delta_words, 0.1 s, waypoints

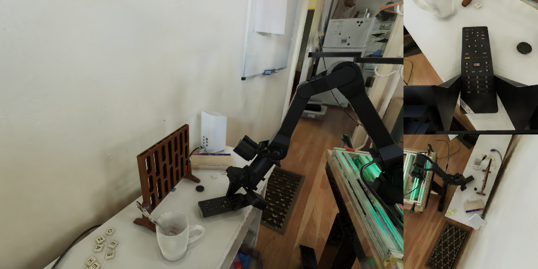R 106 478 513, -56 81 -18, -30 0 95, 50. Camera 502, 0 41 91, 100 -1 0

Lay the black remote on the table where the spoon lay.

R down 3 away 1 tipaway 0 open 36
